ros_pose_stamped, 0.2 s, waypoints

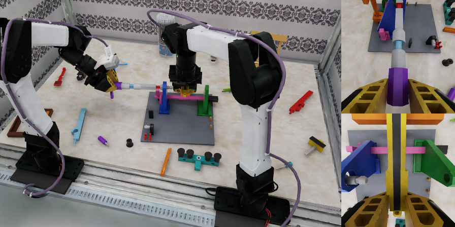R 300 -56 131, 25 4 -97, 15 -99 0, 18. L 284 187 124, 12 -70 -70, -99 -17 0, 26. Camera -433 -181 755, 69 17 -70, 23 -97 -1
right_pose: {position: {x: 0.2996, y: -0.0559, z: 0.1312}, orientation: {x: -0.989, y: -0.077, z: -0.128, w: 0.009}}
right_gripper: {position: 0.0178}
left_pose: {position: {x: 0.2837, y: 0.1872, z: 0.1241}, orientation: {x: 0.706, y: -0.595, z: 0.293, w: 0.249}}
left_gripper: {position: 0.0257}

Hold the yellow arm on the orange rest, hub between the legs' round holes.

right_pose: {position: {x: 0.2996, y: -0.0561, z: 0.1275}, orientation: {x: -0.989, y: -0.075, z: -0.123, w: 0.007}}
right_gripper: {position: 0.0000}
left_pose: {position: {x: 0.2913, y: 0.1755, z: 0.1243}, orientation: {x: 0.704, y: -0.599, z: 0.298, w: 0.237}}
left_gripper: {position: 0.0000}
